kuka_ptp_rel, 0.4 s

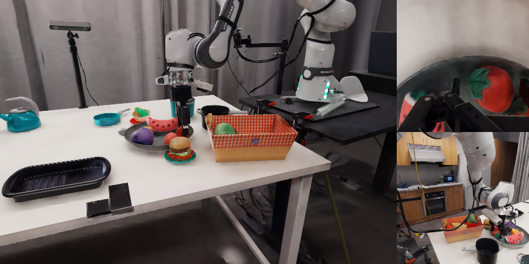R joints -16 44 11 -107 -1 150 7, 626 -27 36, 1 12 -99, 23 96 12, 72. Camera 990 777 392, -43 -82 -38, -88 47 0

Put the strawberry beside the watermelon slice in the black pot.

PTP_REL {A1 0.76, A2 -0.13, A3 -0.73, A4 -0.21, A5 0.80, A6 0.41, A7 -0.64}
GRIP(31.4)
